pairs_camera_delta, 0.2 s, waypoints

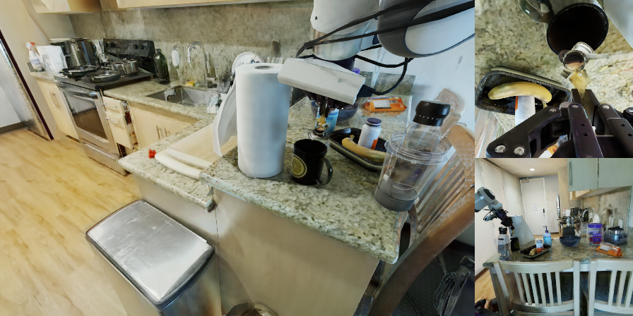R 208 -113 542, 21 51 84, -78 -43 46, 10. Camera 381, -2 -85 -52

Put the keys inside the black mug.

position x=+2 y=+17 z=+4 rotation rx=-0.6 ry=-0.3 rz=-0.1 grip=-10
